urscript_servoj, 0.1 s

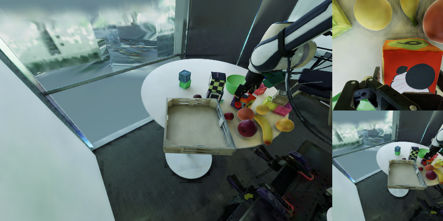R joints -12 21 -9 -127 6 148 -17, 515 -199 56, -1 0 -100, 10 99 -1, 88. Camera 315 438 493, 58 -39 -72, -55 -83 0
servoj([-0.2014, 0.3662, -0.1624, -2.2141, 0.1029, 2.5836, -0.3033])
rq_move(0)

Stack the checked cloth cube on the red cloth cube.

servoj([-0.2020, 0.3125, -0.1663, -2.2116, 0.0947, 2.5342, -0.3017])
